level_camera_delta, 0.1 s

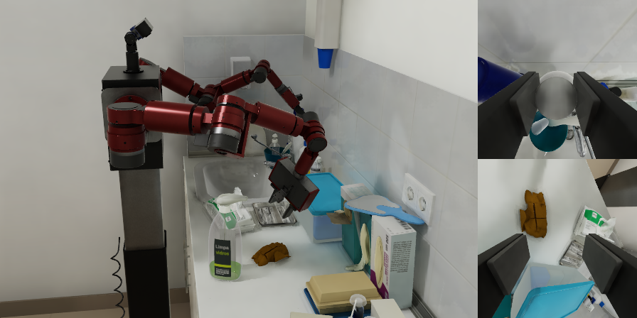R 131 671 1403, -32 88 35, -60 -47 65, 57. L 281 566 2173, 63 77 8, 13 0 -99, 31. Camera 859, 0 34 94, 100 0 0

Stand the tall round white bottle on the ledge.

R500500500500500500499 L500507500500500500469
